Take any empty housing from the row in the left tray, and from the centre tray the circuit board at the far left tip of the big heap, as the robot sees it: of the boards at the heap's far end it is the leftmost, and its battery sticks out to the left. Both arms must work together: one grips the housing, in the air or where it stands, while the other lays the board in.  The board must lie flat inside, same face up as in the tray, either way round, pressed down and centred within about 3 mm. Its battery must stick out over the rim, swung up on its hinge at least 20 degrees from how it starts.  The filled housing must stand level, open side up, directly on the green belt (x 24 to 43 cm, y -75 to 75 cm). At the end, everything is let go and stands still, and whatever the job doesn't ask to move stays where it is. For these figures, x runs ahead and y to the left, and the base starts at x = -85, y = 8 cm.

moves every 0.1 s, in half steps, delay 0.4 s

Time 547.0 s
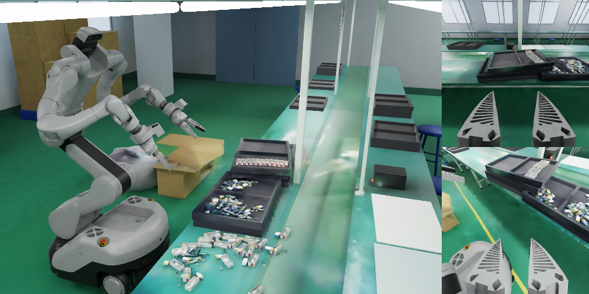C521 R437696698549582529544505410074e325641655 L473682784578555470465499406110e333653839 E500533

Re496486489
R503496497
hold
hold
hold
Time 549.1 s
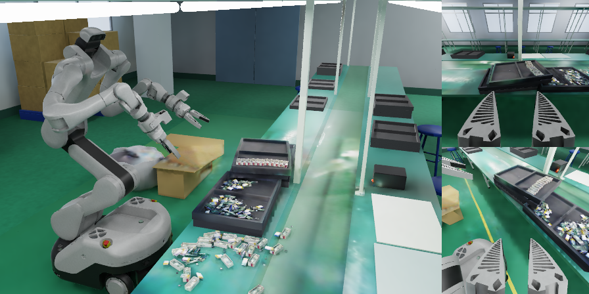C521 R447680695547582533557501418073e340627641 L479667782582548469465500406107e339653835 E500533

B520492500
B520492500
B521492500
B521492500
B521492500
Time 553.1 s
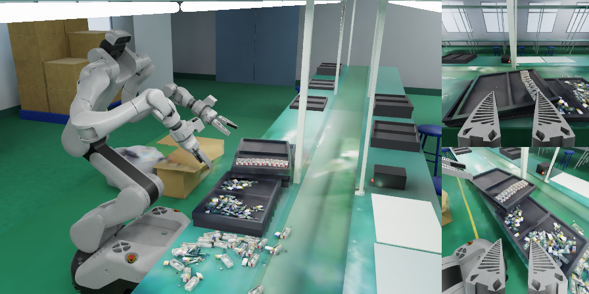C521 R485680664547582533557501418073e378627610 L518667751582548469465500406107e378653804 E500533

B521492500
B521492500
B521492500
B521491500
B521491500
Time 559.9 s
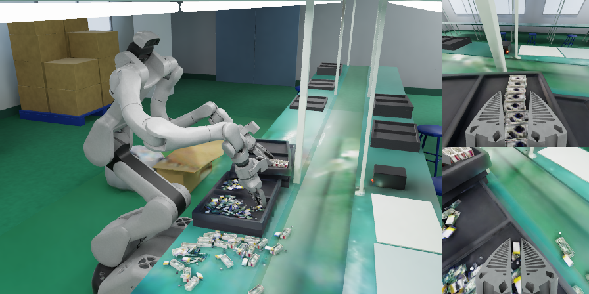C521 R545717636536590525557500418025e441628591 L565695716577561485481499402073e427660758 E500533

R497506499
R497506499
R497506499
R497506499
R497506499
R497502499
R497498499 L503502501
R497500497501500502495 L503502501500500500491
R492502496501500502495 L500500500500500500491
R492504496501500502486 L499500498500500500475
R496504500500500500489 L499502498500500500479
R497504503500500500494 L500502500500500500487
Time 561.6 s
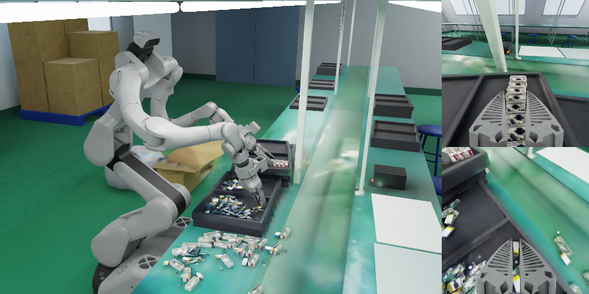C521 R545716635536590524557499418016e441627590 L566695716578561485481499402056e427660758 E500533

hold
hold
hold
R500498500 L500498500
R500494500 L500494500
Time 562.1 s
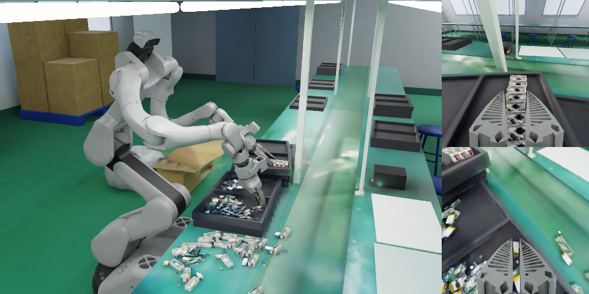C521 R545716636536590525557500418016e441626590 L566696716578561485481499402056e427660758 E500533

R498480501 L501480497
R496466501 L502468495499500496490
R497446499 L502450482497506486490
R496436500501500497490e504466475 L499442473497512480490
R501430508515498494490e486462462 L490458448499536485490
R511426513524496491490 L482476428502556493490
R518424525543492484490 L479488425506572498490
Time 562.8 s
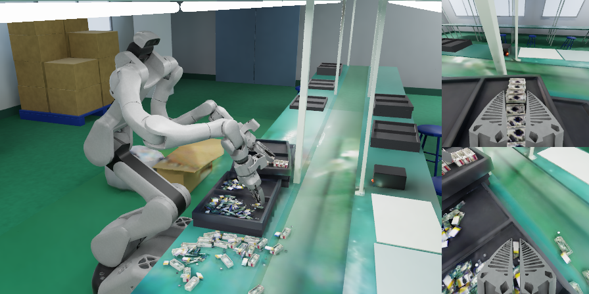C521 R544712637535590525557501418015e441625589 L566690715579559484481499402056e428659759 E500533

R525422538556490479490 L476496417507580502490
R525432527560492478490 L478498418509582501490
R524434532561490480490 L483496419511582500490
R523440534561490482490 L486496422511582500490
R525440540561492482490 L491492424508580499490
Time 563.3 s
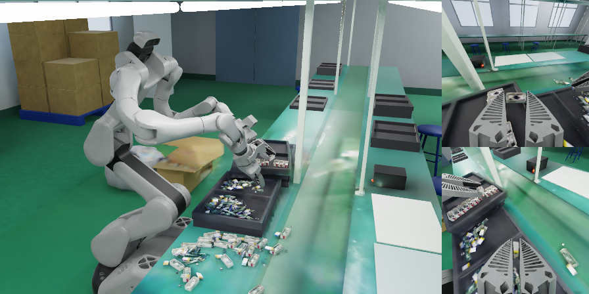C521 R544694645539578549562517423015e436620582 L561683698568553449441499420056e434653779 E500533

R520460544552496485490 L500486430506576498490
R517480545543498489490 L507480433505572496490
R514494544533500492490 L521474452504552494490
R513504542526504495490 L526468467502532495490e593440457
R509504531518504498490 L516478481499514496490e552450485
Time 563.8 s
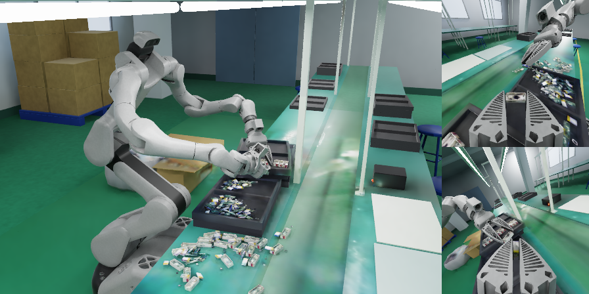C521 R549676654542534584573541446015e431628585 L550686674513559420402498482055e470635794 E500533

R508502521514502497490e507524531 L523480500
R509496507508502497490e505514519 L514492503
R504502505 L504496500
L504496499
hold
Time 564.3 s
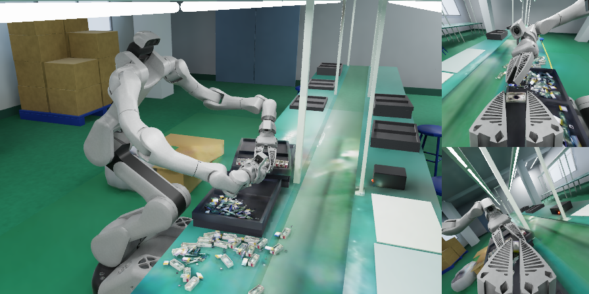C521 R551676663544511589575549457015e434637595 L549684665486561422401499517055e494623784 E500533

hold
hold
hold
hold
R503504508496498500490
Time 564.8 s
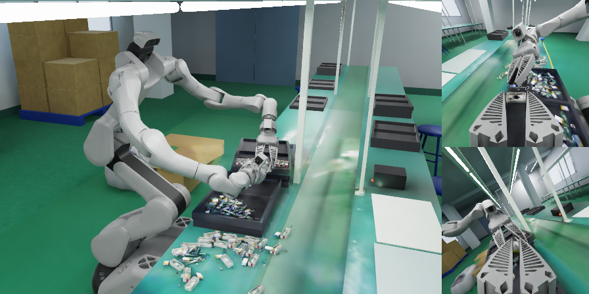C521 R552675664544509589576550457015e434639598 L550683665487561422401500516055e494622785 E500533

R503506514494496500490
R502508516
R501508515
R500510511
R499510509
R498510507
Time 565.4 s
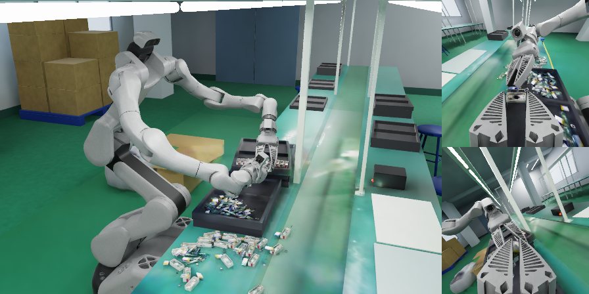C521 R552676666544511589576548457015e435638598 L551683665487560421401500516055e495622785 E500533

R498510505
R498512505
R498512505
R498514505
R498514505
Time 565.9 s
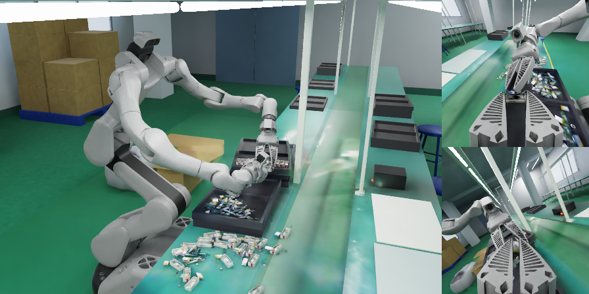C521 R553676668543511590576548457015e436639599 L551683665487561421401500516055e495622785 E500533

R497514503
R497512503
R496510501
R496508501
R496508501
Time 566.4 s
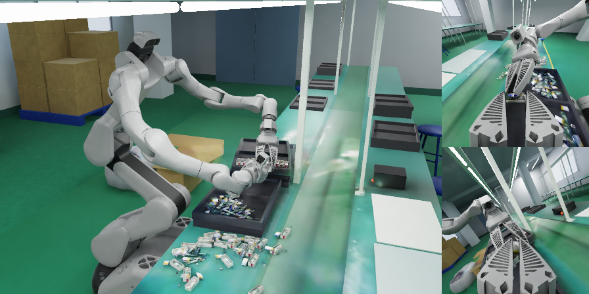C521 R553678669543511589576548457015e437639600 L551683665487561421401500516055e495622785 E500533

R496508501
R496508501
R498506501
hold
hold
R500502500
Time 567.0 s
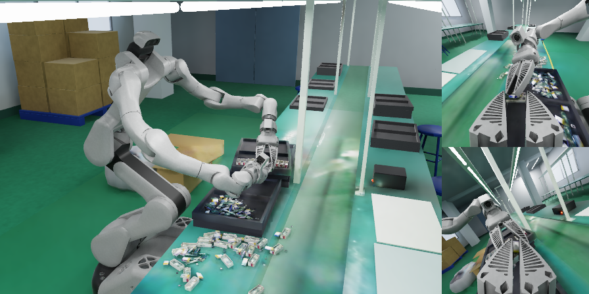C521 R553679669543511589576548457015e437639600 L551683665487561421401500516055e495622785 E500533

R500506500
R500506500
R500506500496500501490
R500506500
R499506498
R499504498
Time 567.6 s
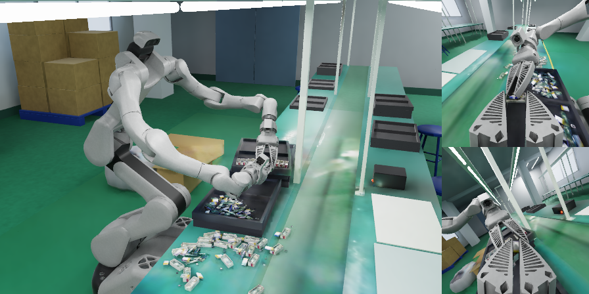C521 R553680669543511589576548457015e437640601 L551683665487561421401500516055e495622785 E500533

R499504498
R499504498
R499504498
R499504498
R499504498
R499504498
R499502498500500500514
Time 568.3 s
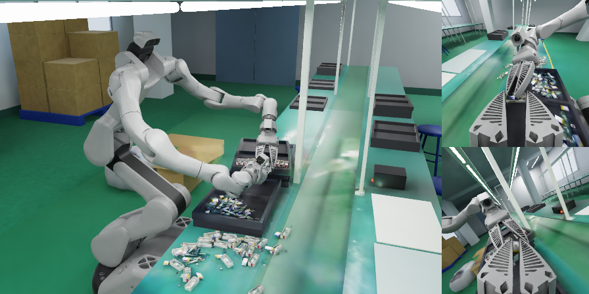C521 R553680669543513589576548456015e437639600 L551683665487561422401500516055e495622785 E500533

R499502498500500500508
R500500494500500500506
R500498487 Le513476506
R493492469500500500506 Le514470508
R487484454500500500506 L507496508
R475470415500502500511 L521504492500488500490
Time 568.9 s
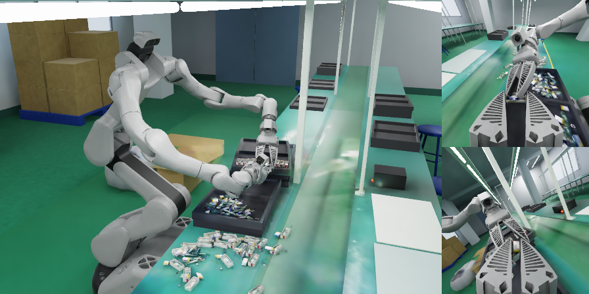C521 R552680670543513590576548457021e436639600 L551683665487561422401500516055e495621785 E500533

R463458383502502499508 L529514481501476502490
R459452366501502497511 L556526462501452504490
R460452361501504497509 L580532445501434504490
R471456385501504497506 L583540435502424506490
R480464411 L583542429500422506490
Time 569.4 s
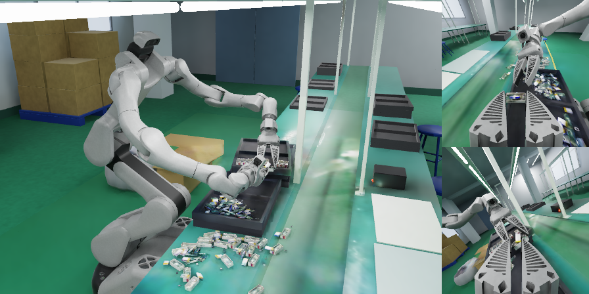C521 R548679661541514590576548457029e434637595 L553682664490560421401501514055e495619786 E500533

R494472455 L578542422498422505490
R506480483 L575540415498424505490
R508484497 L563550417498438505490
R508484497 L553552419500452504490
R508484499 L547566438498474501490
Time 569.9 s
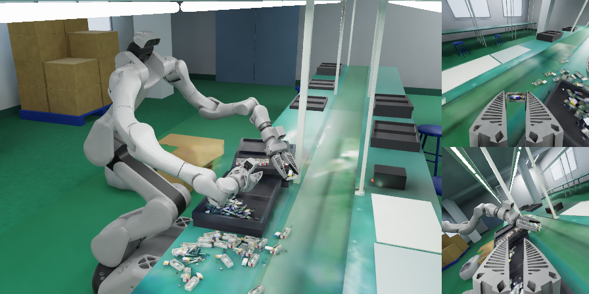C521 R537671633541515590576548457039e428631586 L579687654537560429411501454055e490635775 E500533

R508482499 L535576449497492499490
R506486500 L535588474
R503492501 L535586479
R503496501 L531568486
Re501490491 L527546492
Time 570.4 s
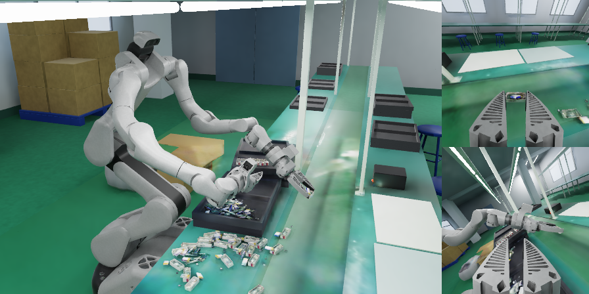C521 R537670631542515589576548456039e428631586 L599704639566561457446498416055e486646737 E500533

Re501488491 L519524495
R502498493 L515510501
R499504498 L512504504
R498506501 L509506507
R500500500 L500500500500500500490 B500500500
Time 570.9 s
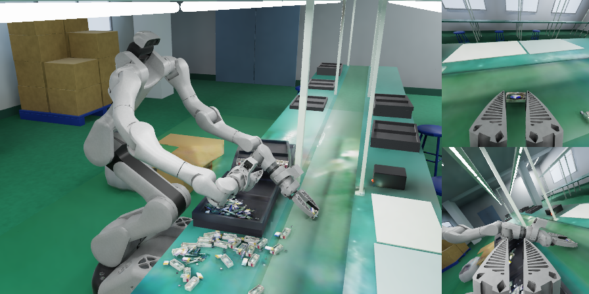C521 R538669631542513590576548457039e428630585 L604724635566561456446498416055e492639729 E500533

R500500500 L500500500
L501504504
L507502506
L507500508
L507500508
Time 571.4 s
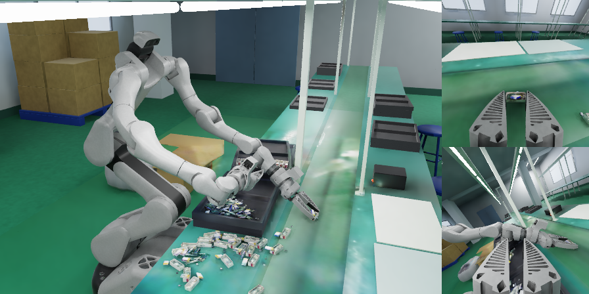C521 R538669631543514589576547456039e428629585 L603724633566561455446496416055e492638728 E500533

L507500508
L507500508
L507502508
L505502507
L505500507
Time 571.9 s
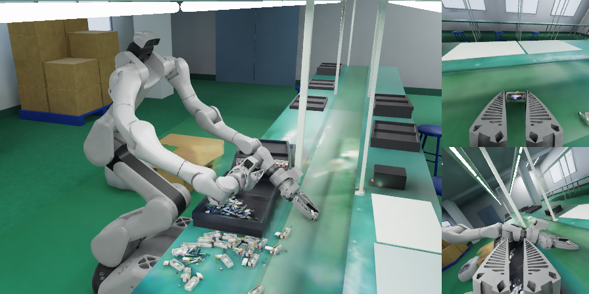C521 R538668631543514589576548457039e428629584 L603725633566560455446496416055e492638728 E500533

L505500507
L503500503
hold
hold
L500500500500500500527
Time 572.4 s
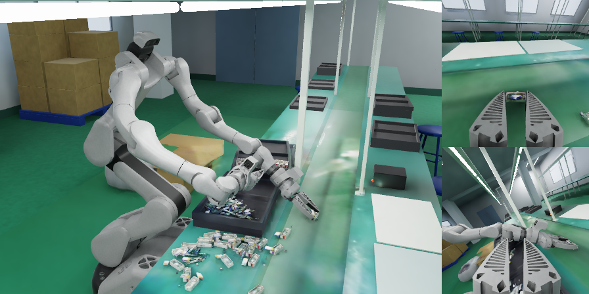C521 R538668631543514589576548456039e428629584 L603725634566561455446496416055e492638728 E500533

L500500500500500500527
L500502500500500500519
hold
hold
hold
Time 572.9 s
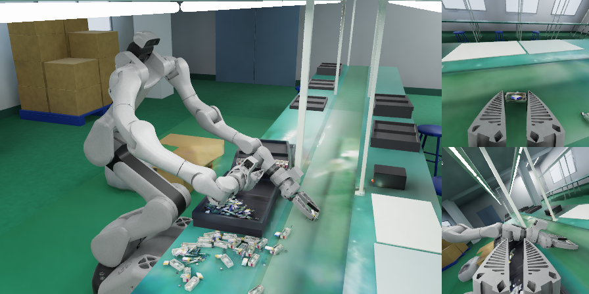C521 R538668631543513589576548456039e428629584 L604725634566561456446497416070e492638728 E500533

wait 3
L500492500
L498486501
L489474506
L483460511
L471446519
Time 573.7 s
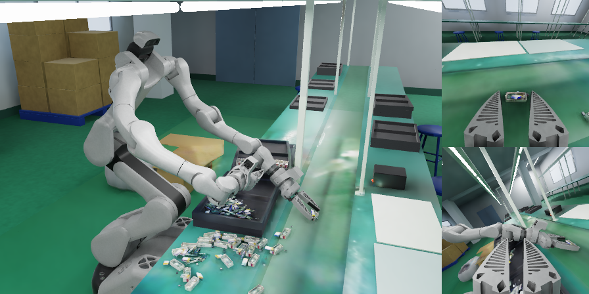C521 R538668631543513589576548456039e428629584 L604724634566560456446497416080e492638729 E500533

L463436526
L467452525
L475468520
L485488512
L494500507
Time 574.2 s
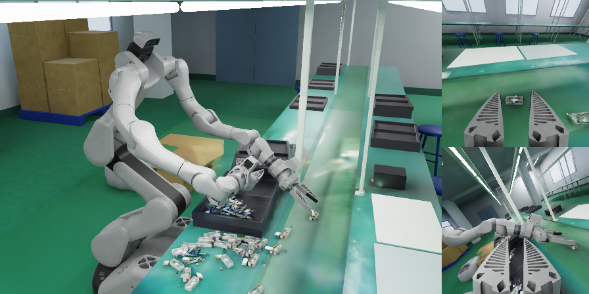C521 R538668631543513589576548456039e428629584 L600712635566560455446497416080e487644733 E500533

L498506505
L499504504
L499504504
L501504504
L501504502
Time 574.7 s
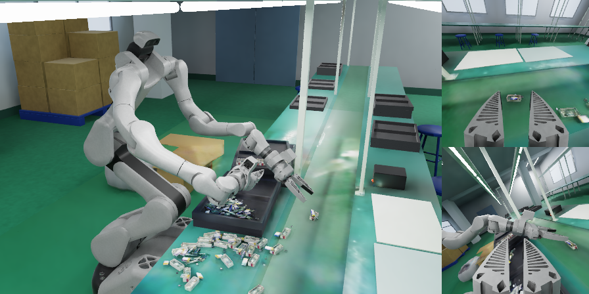C521 R538668631543513589576548456039e428629584 L596706638566560455446497416080e483648737 E500533

hold
hold
hold
hold
hold
hold
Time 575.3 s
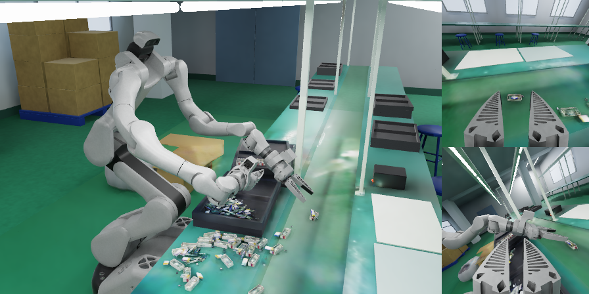C521 R538668631543513589576548456039e428629584 L596706638566560456446497416080e483648737 E500533

hold
hold
hold
hold
hold
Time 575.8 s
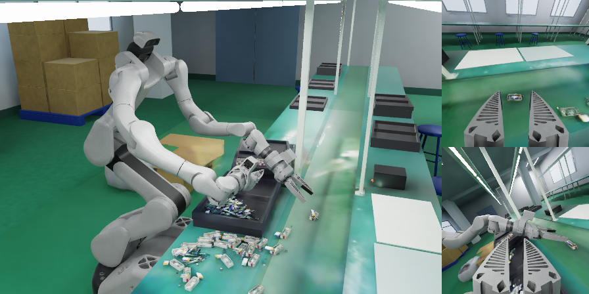C521 R538668631543513589576548456039e428629584 L596706638566561456446497416080e483648737 E500533

hold
hold
hold
hold
hold
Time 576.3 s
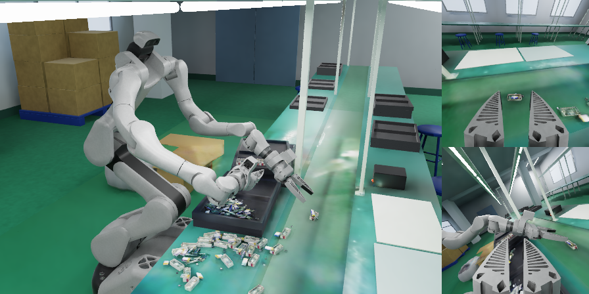C521 R538668631543513589576548456039e428629584 L596706638566561456446497416080e483648737 E500533

done
